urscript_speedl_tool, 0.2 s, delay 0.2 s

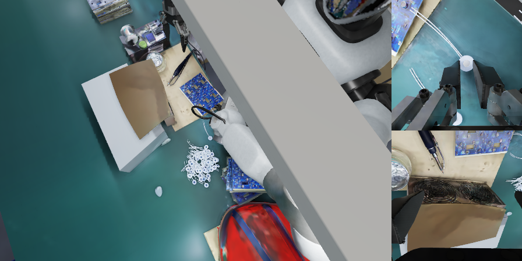R -72 694 483, 1 91 -42, 62 -33 -71, 97. L 98 898 245, 2 96 27, 94 8 -34, 17. Camera 912, 0 97 24, 100 0 0

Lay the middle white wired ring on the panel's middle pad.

speedl(in_tool([0.000, 0.000, 0.000, 0.00, 0.00, 0.00]), a=5) # right
rq_move(1) # right
speedl(in_tool([0.000, -0.004, 0.000, 0.02, -0.01, 0.01]), a=5) # left
rq_move(173) # left
